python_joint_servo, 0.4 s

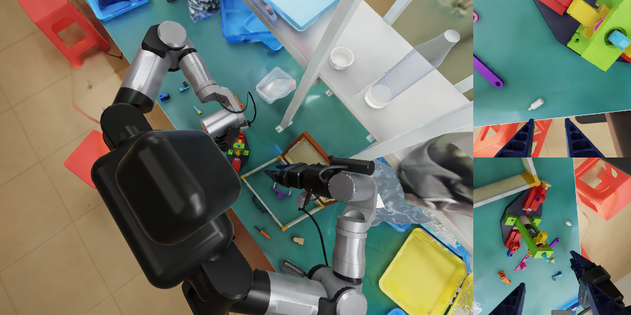R joints -59 -59 37 -102 -113 87 70, 295 -72 282, -32 52 -79, -87 16 46, 54. L joints -78 59 -80 -133 78 86 7, 217 159 155, -2 12 -99, -21 -97 -11, 29. Camera 118 -109 1044, 13 19 -97, 81 -58 0
right.servo_j([-1.032, -1.030, 0.643, -1.780, -1.964, 1.511, 1.230])
right.gripper.move(0.054)
left.servo_j([-1.369, 1.031, -1.396, -2.328, 1.356, 1.505, 0.115])
left.gripper.move(0.029)

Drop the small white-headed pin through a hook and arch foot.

left.servo_j([-1.354, 1.047, -1.537, -2.420, 1.265, 1.482, 0.496])
left.gripper.move(0.028)
